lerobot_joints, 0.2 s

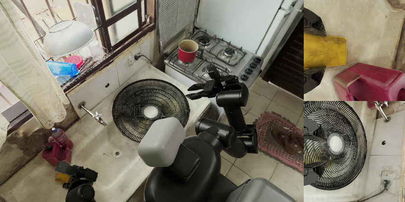R joints 23 -24 -70 -150 5 75 96, 267 -452 345, 75 30 -60, 35 -93 -2, 41. L joints -7 20 -4 -115 74 52 75, 499 291 117, 60 30 -74, 45 -89 0, 63. Camera -43 214 1265, 38 -43 -82, -75 -66 0
{"right_j1.pos": 22.7, "right_j2.pos": -24.3, "right_j3.pos": -70.3, "right_j4.pos": -150.1, "right_j5.pos": 5.2, "right_j6.pos": 74.7, "right_j7.pos": 96.1, "right_grip.pos": 44, "left_j1.pos": -7.3, "left_j2.pos": 19.6, "left_j3.pos": -3.5, "left_j4.pos": -114.8, "left_j5.pos": 74.3, "left_j6.pos": 52.1, "left_j7.pos": 75.1, "left_grip.pos": 68}

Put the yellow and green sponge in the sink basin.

{"right_j1.pos": 22.7, "right_j2.pos": -24.3, "right_j3.pos": -70.3, "right_j4.pos": -150.1, "right_j5.pos": 5.2, "right_j6.pos": 74.7, "right_j7.pos": 96.1, "right_grip.pos": 43, "left_j1.pos": -7.2, "left_j2.pos": 19.7, "left_j3.pos": -3.4, "left_j4.pos": -115.0, "left_j5.pos": 74.3, "left_j6.pos": 52.1, "left_j7.pos": 75.0, "left_grip.pos": 56}
